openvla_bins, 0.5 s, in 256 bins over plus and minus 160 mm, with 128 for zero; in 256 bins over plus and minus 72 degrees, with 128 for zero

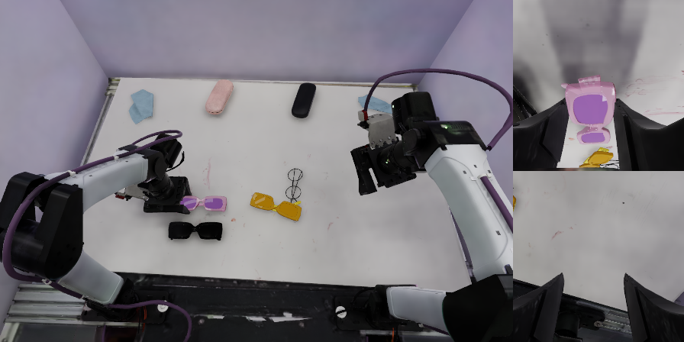R 279 31 678, -11 19 97, 94 -29 17, 64. L -206 93 819, -1 47 88, 1 -88 47, 47. Camera 778, 0 -49 -87

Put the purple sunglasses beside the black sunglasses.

128 129 128 127 128 128 188 128 128 128 128 129 128 189
